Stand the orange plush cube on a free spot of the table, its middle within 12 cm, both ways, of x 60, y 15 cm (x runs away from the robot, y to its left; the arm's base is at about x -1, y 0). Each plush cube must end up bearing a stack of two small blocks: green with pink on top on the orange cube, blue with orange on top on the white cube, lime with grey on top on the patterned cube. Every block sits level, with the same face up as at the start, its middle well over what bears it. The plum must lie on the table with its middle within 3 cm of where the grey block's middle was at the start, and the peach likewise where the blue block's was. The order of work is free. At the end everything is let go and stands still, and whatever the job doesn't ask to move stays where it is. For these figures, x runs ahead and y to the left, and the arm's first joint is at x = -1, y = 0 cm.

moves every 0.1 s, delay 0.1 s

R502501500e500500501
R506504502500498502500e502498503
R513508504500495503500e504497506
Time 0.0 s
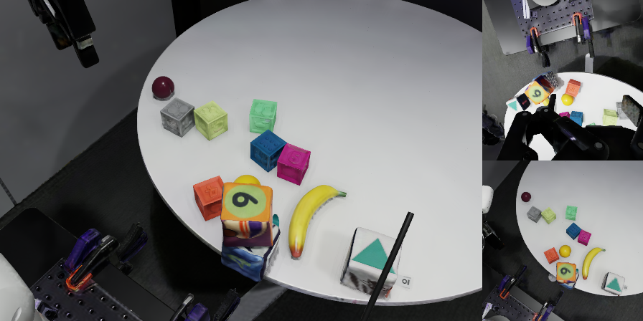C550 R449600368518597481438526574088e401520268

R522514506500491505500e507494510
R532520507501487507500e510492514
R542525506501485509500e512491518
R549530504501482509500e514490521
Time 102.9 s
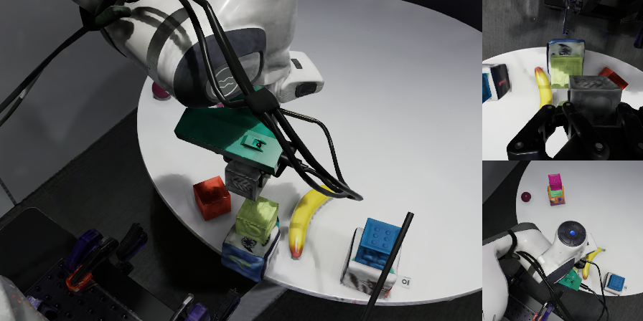C550 R505648355498600500410498544046e433512295

R512500484501498497490
R509504491500498497490
R508507495500499496490
R509508497501499496490
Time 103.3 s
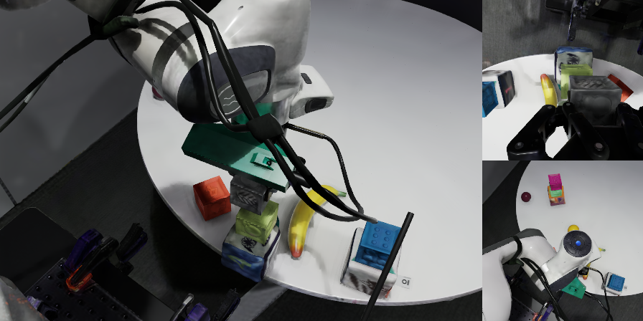C550 R506649351497600500410497543046e433512294

R510509497501499496490
R511510497501499496490
R512510497500499496490
R512509498500499496490
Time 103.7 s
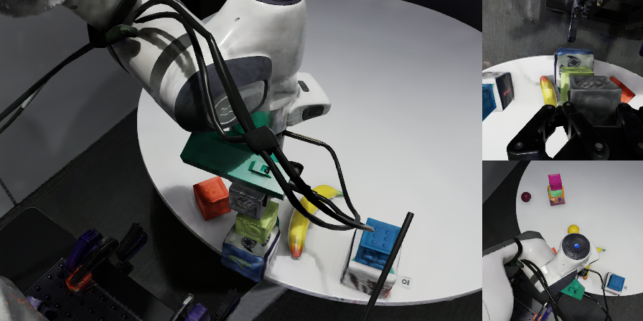C550 R506652351497600500410497543046e434512295

R512506498500499496490
R512503499501499496490
R512501499501499496490
R511499499501499496490
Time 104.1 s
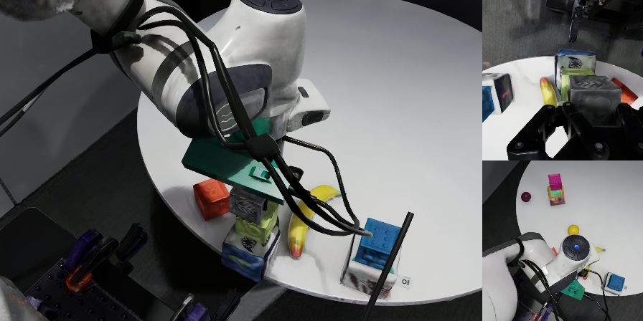C550 R506653350497600500409497542046e435512296

R511499499501499496490
R510499499501499496490
R509500498500499497540
R506500498500500498540
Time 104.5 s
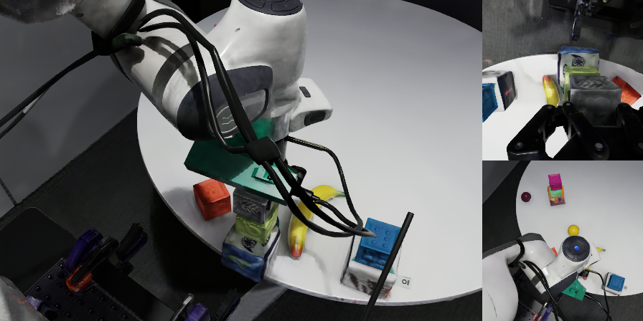C550 R508653350499600501409499542046e436512296

R503500499500500499540
R501500500500500500536
R500500500499500500527
R499500501499500500519
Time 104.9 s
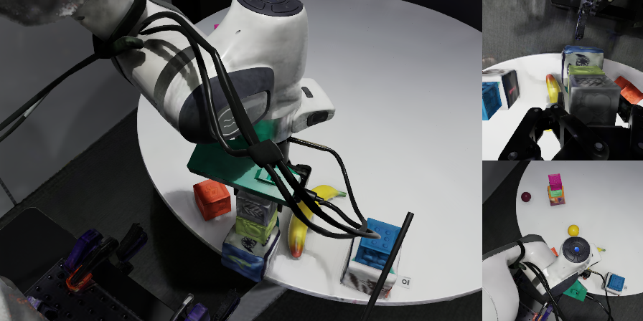C550 R509653350500600501409500541078e436512296

R499500501500501500510
hold
hold
hold
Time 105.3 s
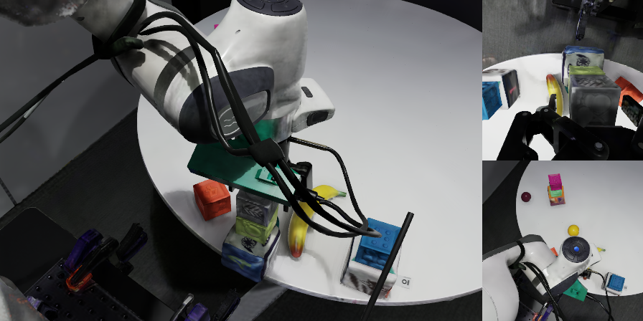C550 R509653350501600501409500541088e436512296

hold
hold
hold
hold
hold
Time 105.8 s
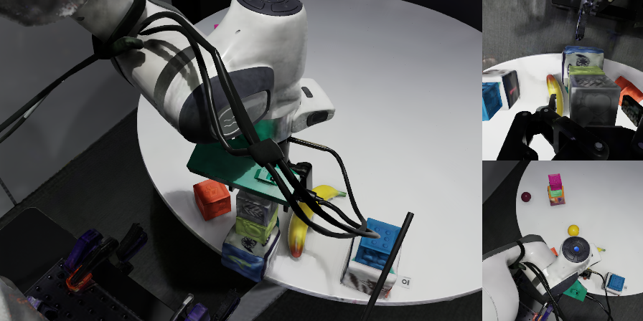C550 R509653350501600501409500542088e435512296

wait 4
R499484501
R499469501
R498448502
R497431504
R490442516
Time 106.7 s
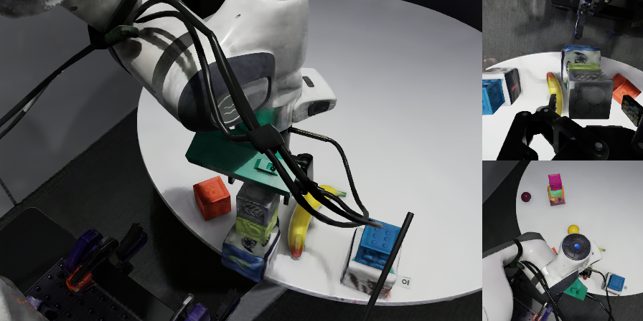C550 R509645351500600501409500542088e431512293

R483461526500499500500
R476482535
R479495527
R480501529498499503500
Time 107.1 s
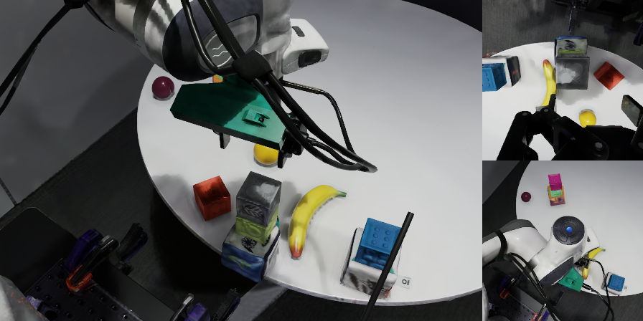C550 R504636360503600502409502541088e426512289

R482504533498500503500
R481505540
R486504532
R486506535
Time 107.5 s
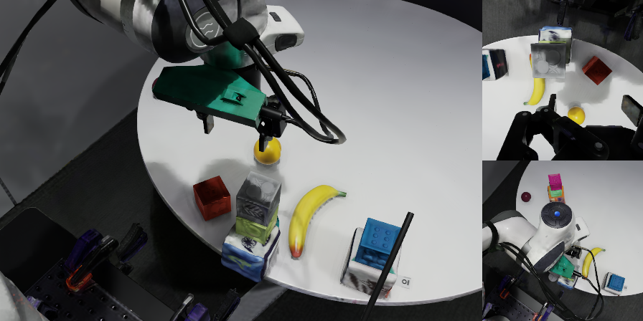C550 R498637369502600501409502541088e427512292

R485507537
R483508543500500502500
R487507535
R487508537
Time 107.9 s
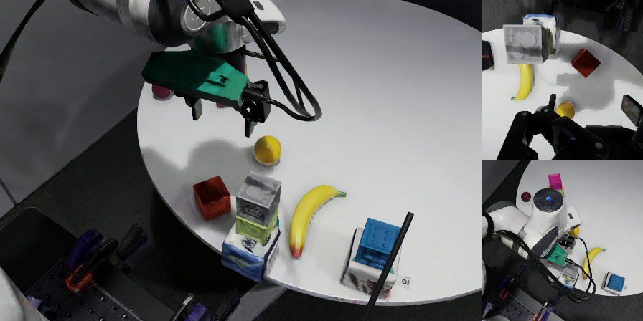C550 R493639378501600500408501540088e430512297

R486509539
R483511544501500501500
R487508535
R486510537
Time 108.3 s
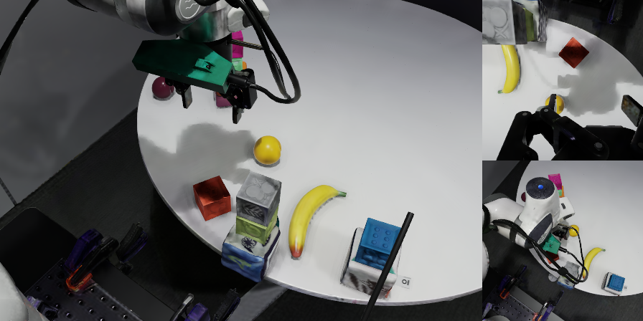C550 R488642388501600500408501540088e433513303

R486511538
R484512544
R488510535
R488511536499499501500
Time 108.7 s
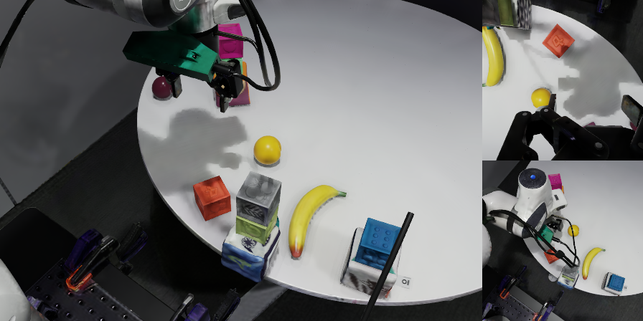C550 R483645398500600501408500540088e436514309

R489512538
R487514543
R491511534
R490513536
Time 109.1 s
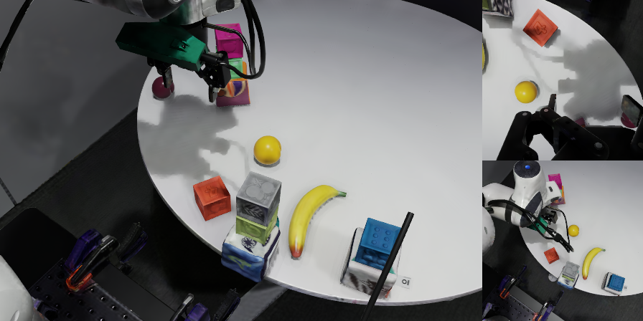C550 R478648407499600501408499540088e440516316

R490514537499498499500
R488516542
R492513534
R491515536
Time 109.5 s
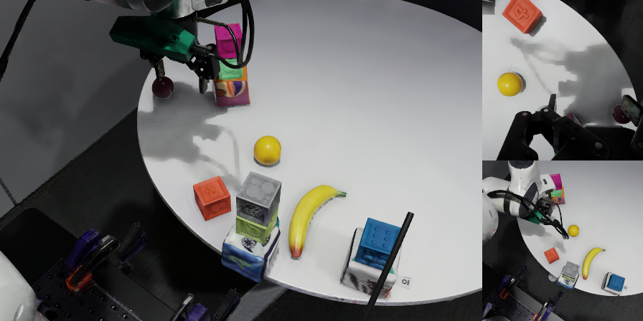C550 R473652417499600501408498539088e442519323

R491516538
R488518543
R492515534
R491517535
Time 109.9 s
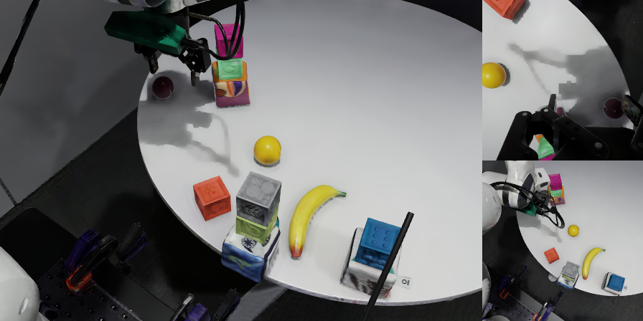C550 R468656426499600501408498539088e445523330

R491519537
R489520541499499498500
R492517533
R492519534
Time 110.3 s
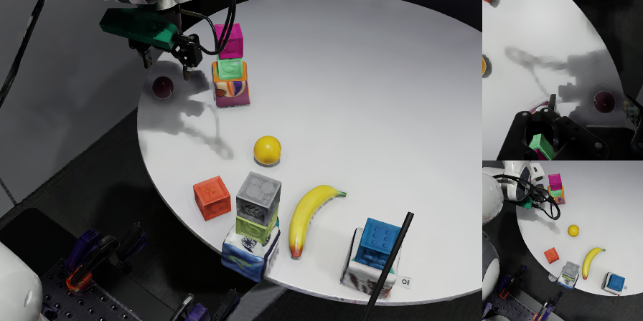C550 R463660436498600502408498539088e446528338

R492522535498498498500
R492523537498498498500
R495520530498499498500
R497521525498499498500
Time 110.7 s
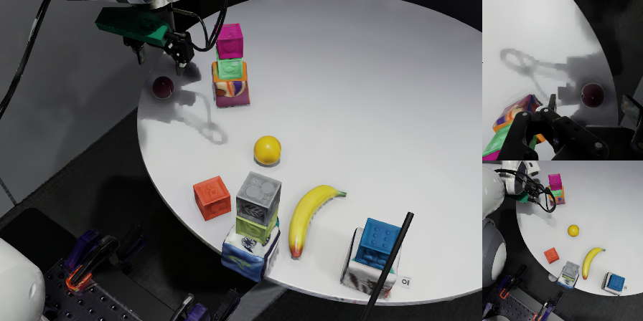C550 R458665445498600503407497538088e447534345

R501519521497499497500
R503518518497499497500
R503516516497499497500
R504514513497499497500
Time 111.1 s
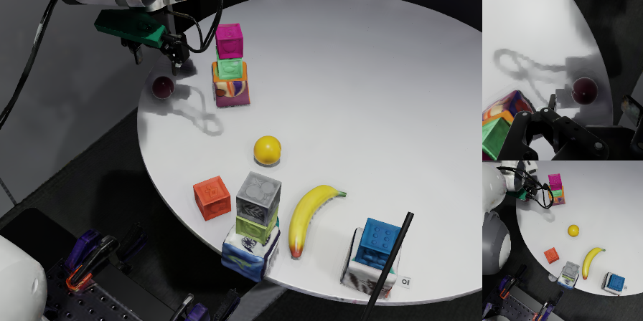C550 R456670451497600503407496537088e447539350

R505512511497499497500
R506510509497499496500
R506509508497499496500
R506509507497499496500
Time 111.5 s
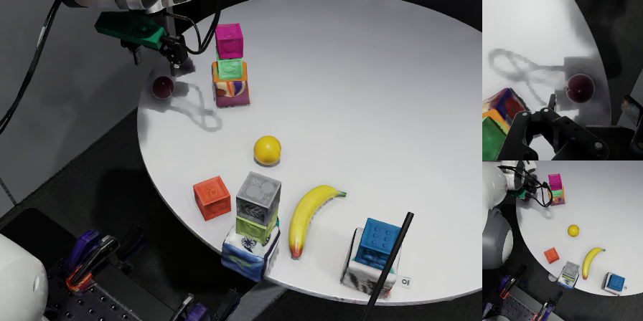C550 R455673454497600503407496537088e447542353

R506509506497499497500
R507507504497499497500
R509505502497499497500
R509504501497500497500
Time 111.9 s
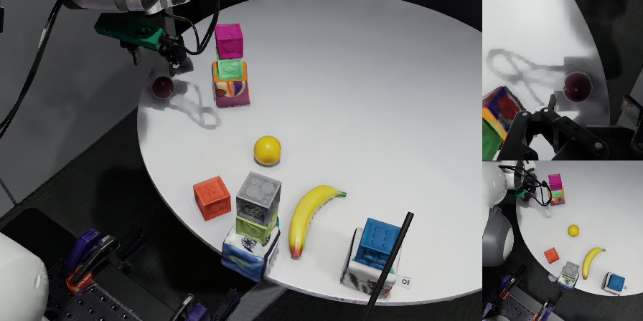C550 R454674455497600503407496537088e447544354

R509503500497499496500
R509502499497499496500
R509502499497499496500
R507502500497500497500
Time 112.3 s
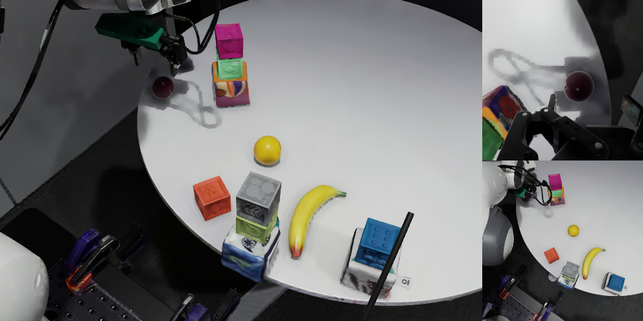C550 R455674455499600502407498537088e447545355

R505502500
R502502501
hold
hold
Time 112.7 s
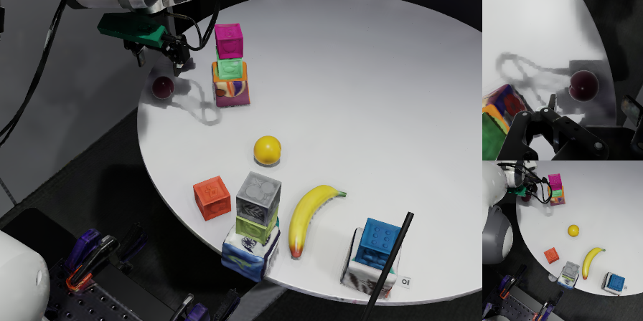C550 R456675455501600500407501537088e446546356

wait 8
R500512500
R500526502
R500538500
R500547501
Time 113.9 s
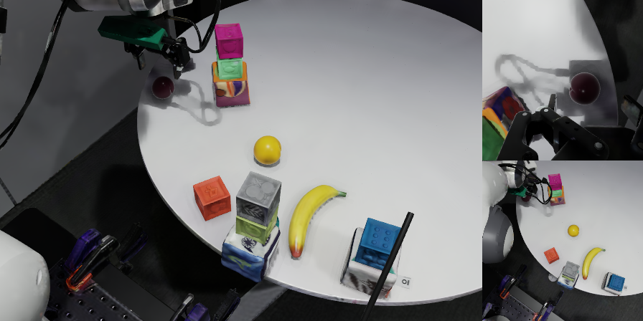C550 R456679454500600498407501537088e447548357

R500537504
R500523506
R500510508503499500500
R501501508503500500500
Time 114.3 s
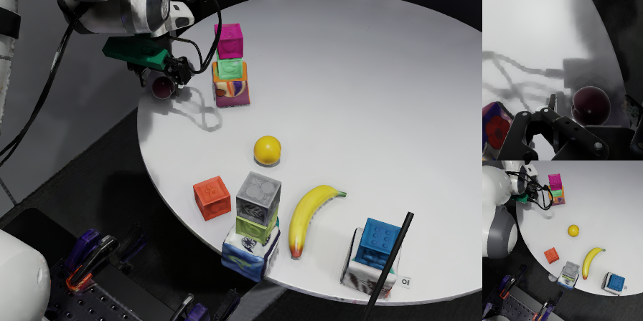C550 R456689453500600498407501537088e447552360

R501499508503500500485
R500500506503500500485
R500501504502500500487
R500502502
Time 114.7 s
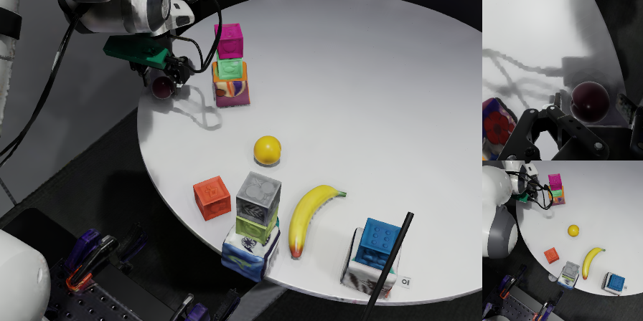C550 R456688455500600500407500537073e447552360

R500503500
R500502499
hold
hold
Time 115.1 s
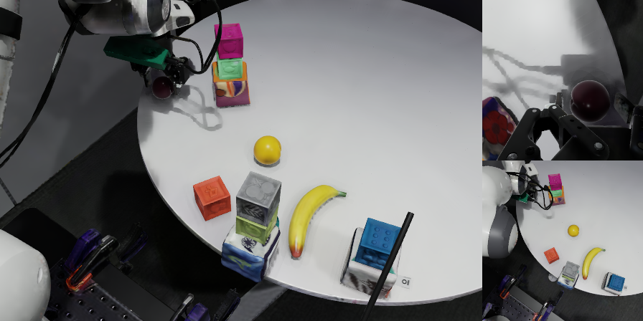C550 R456688455500600500407500537073e447553360

hold
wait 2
R500500499500500500460
R500500499500500500460
R500500499500500500460
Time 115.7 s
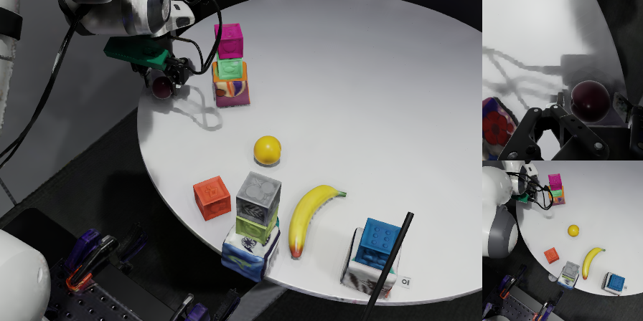C550 R456688455500600500407500537061e447553360

R500500499500499500460
R499488498500499500460
R499476497500500500460
R500458498500500500460
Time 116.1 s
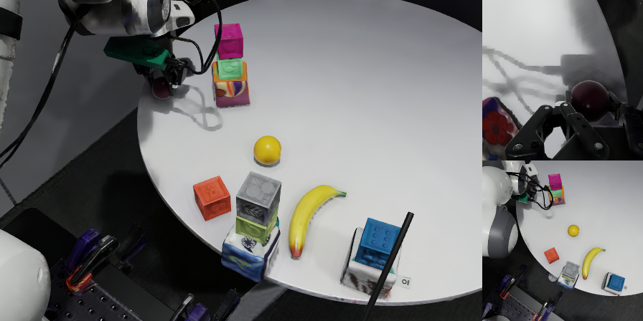C550 R456688455501600501407500537051e447551359

R500443497500500500460
R498451494
R496466490498500502490
R494482488497500502490
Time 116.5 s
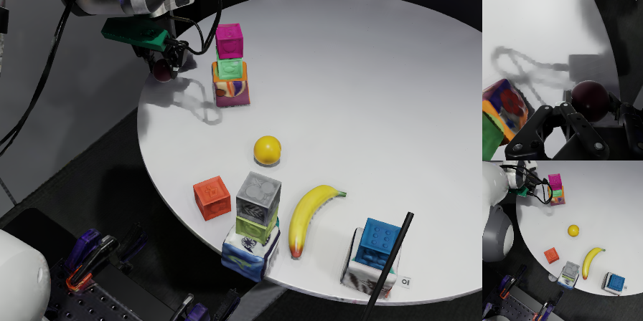C550 R458675458503600503407501537051e446547357

R493494487497500503490
R493498489497500503490
R494497490497500503490
R495495493498500503490
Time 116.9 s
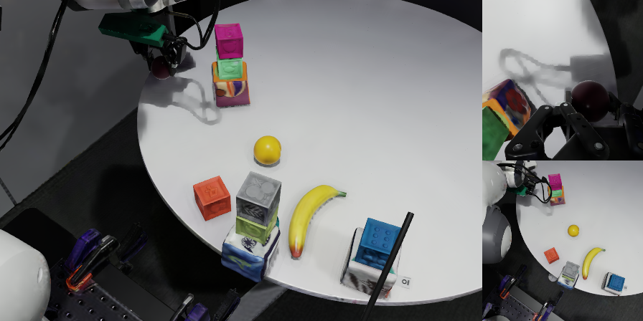C550 R457675456502600502407501537051e446545355

R497494496
R499495497
R501497498
hold
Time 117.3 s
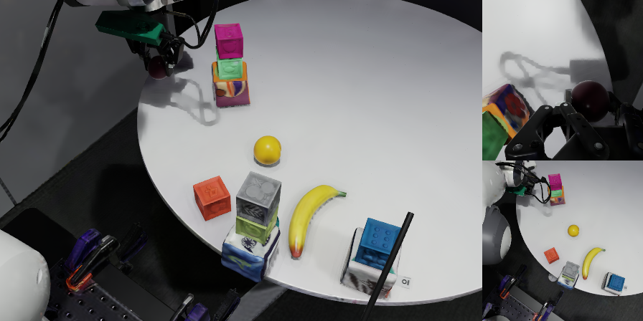C550 R456673455500600501407500537051e446544355

hold
hold
R499501501
R499501502
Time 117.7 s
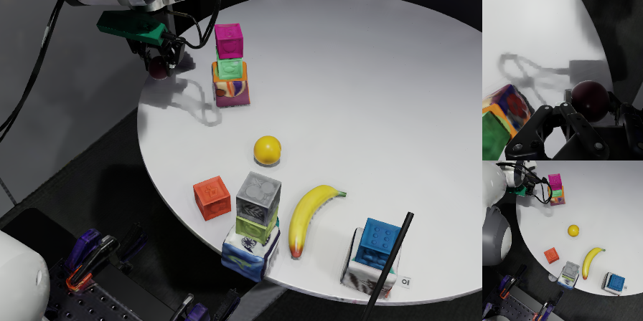C550 R456673454500600500407500537051e447544354

R500501502
R500501502
R501501502
R501501502
R501501502
R507505490
R513510477
R519513465
R522513458
R521510457
R519508458
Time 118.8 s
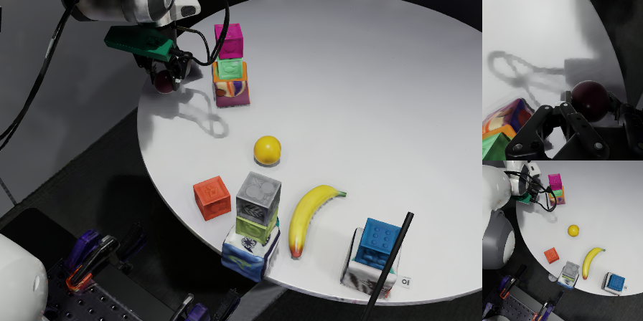C550 R461679444499600499407499537051e449542352

R517507462
R514506466
R512505472
R509503479
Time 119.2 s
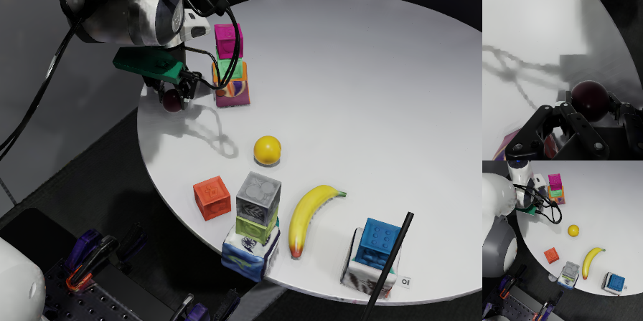C550 R466683434499600499407499537051e450539349

R506504486
R505505491
R504506494
R504506496
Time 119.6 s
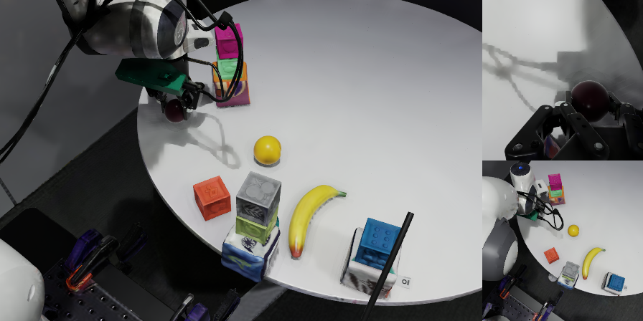C550 R466685430499600499407499537051e451538348

R504507497
R504508498
R505510499
R504508500
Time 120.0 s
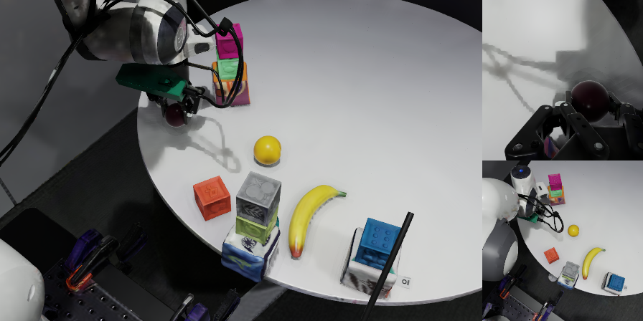C550 R467686428499600499407499537051e451538348

R504507502
R503505503
R503504503
R503503503
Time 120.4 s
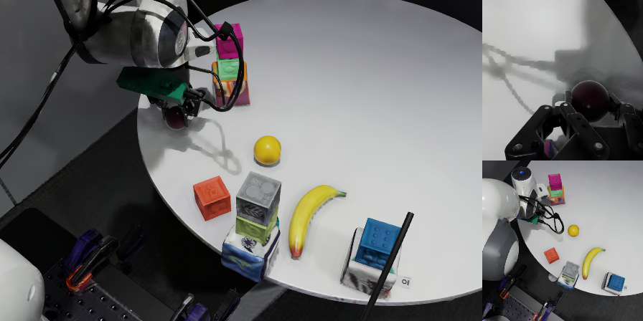C550 R467687428499600499407499538051e451539348

R503503503
R503503502501499499538
R502503501500499499538
R501502501500499499538
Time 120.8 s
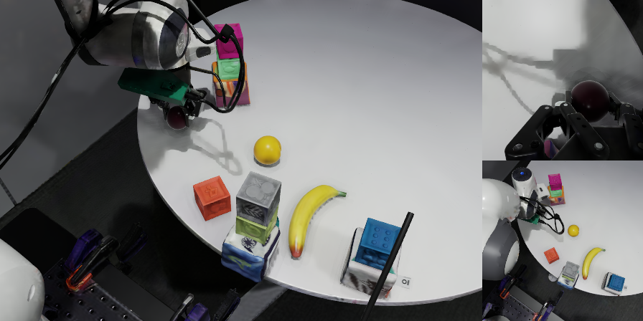C550 R468688428499600501407499537059e451539348

R500501501500499499530
R500500502500499499522
R500500501500500499513
R501500501500500499505
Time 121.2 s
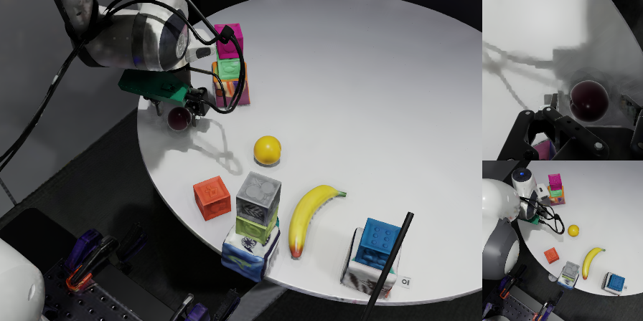C550 R467688429500600501407499536088e451539349

hold
hold
hold
hold
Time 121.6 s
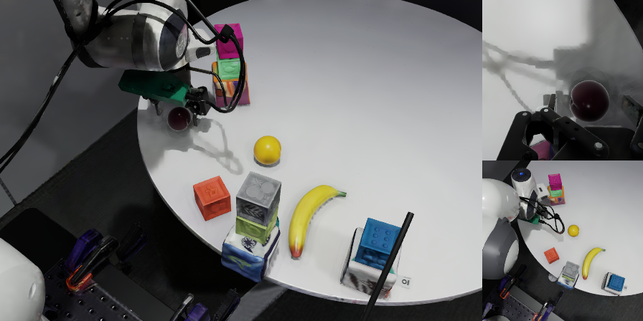C550 R468688429500600501407500536088e451539349

hold
hold
hold
hold
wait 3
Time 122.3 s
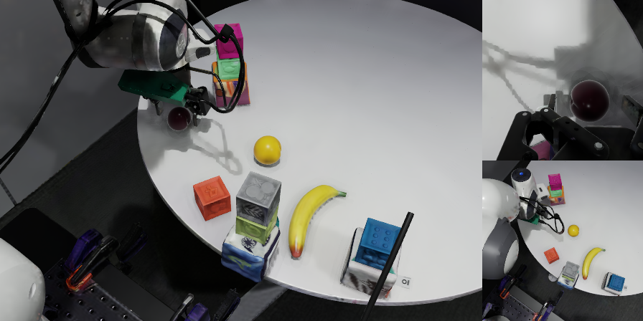C550 R468688429500600501407500537088e451539349

R500483500
R500467500
R502448492499505500500
R504434481498510501500
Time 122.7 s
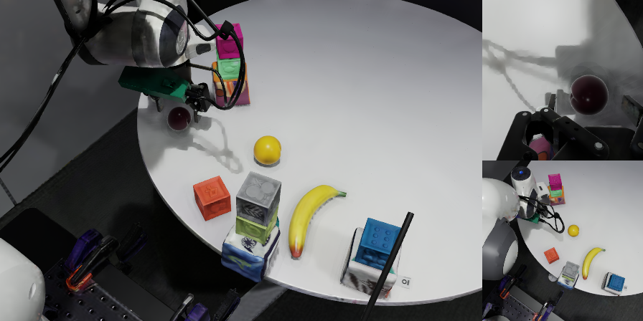C550 R469683431502600502407501537088e450537346

R506441465498514502485
R508454450498516502485
R509469439498517503487
R505483447498513503500
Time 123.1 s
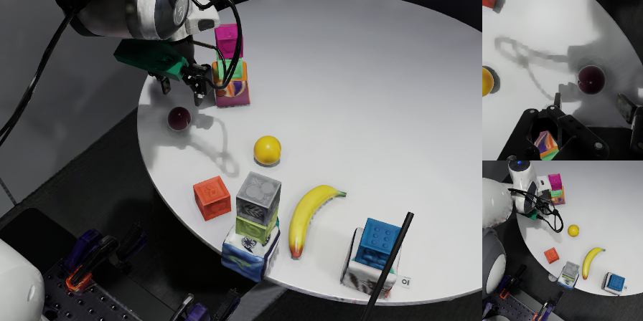C550 R473669424503600502413502550073e447529338

R505489448498513503500
R506491449499515503500
R508492446500517502500
R506492456501513502500
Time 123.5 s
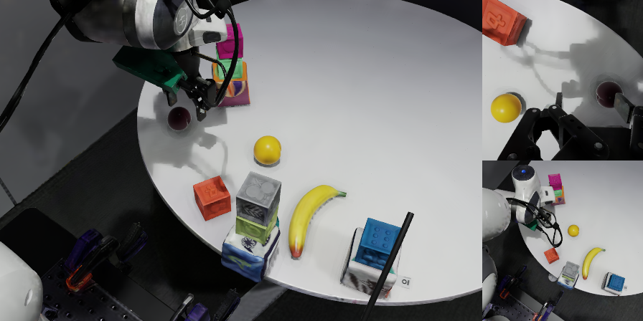C550 R476668412502600499421502561073e446524331

R506493455502513502500
R507494453502514502500
R509496448501517502500
R506496457501513502500
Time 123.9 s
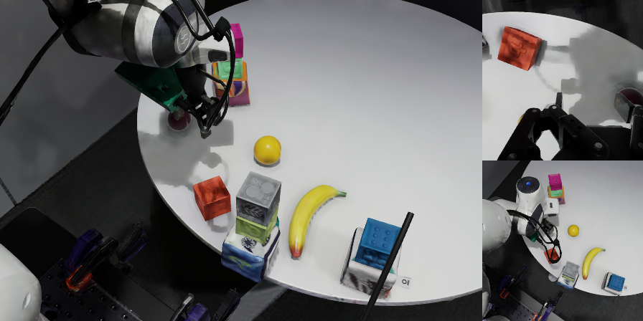C550 R480668400502600499430502571073e445521325

R507498457501513502500
R507500456502515501500
R508502453502516501500
R506501459502513501500
